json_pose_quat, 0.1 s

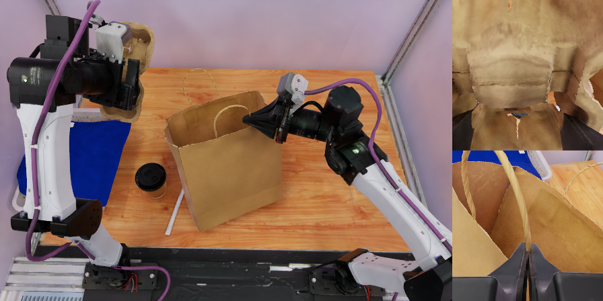R 269 -26 375, 29 96 -3, 95 -28 9, 3. L 310 248 397, 65 -25 -71, -33 -94 4, 61. Camera -162 11 959, 51 2 -86, 2 -100 0
{"right": {"position": [0.269, -0.026, 0.375], "rotation": [0.390, -0.555, -0.453, -0.578], "gripper": 0.003}, "left": {"position": [0.310, 0.248, 0.397], "rotation": [0.079, 0.914, -0.146, 0.370], "gripper": 0.061}}

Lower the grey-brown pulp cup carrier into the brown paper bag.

{"right": {"position": [0.260, -0.013, 0.399], "rotation": [0.400, -0.507, -0.478, -0.595], "gripper": 0.000}, "left": {"gripper": 0.069}}
